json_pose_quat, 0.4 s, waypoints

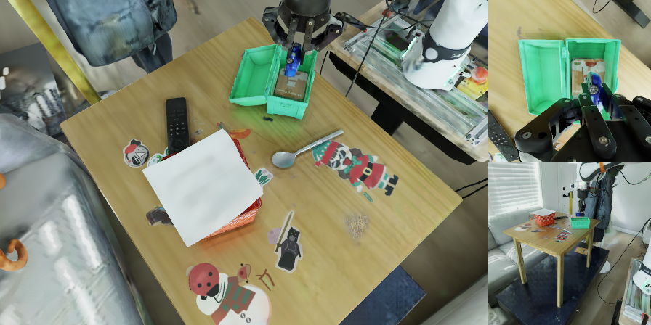R 514 -102 100, -1 0 -100, -60 80 0, 20. Camera 873 178 550, -28 -34 -90, -77 64 0
{"arm": {"position": [0.514, -0.102, 0.100], "rotation": [0.004, 0.314, -0.949, 0.000], "gripper": 0.020}}

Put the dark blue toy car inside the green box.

{"arm": {"position": [0.512, -0.102, 0.098], "rotation": [0.000, 0.311, -0.950, -0.003], "gripper": 0.000}}
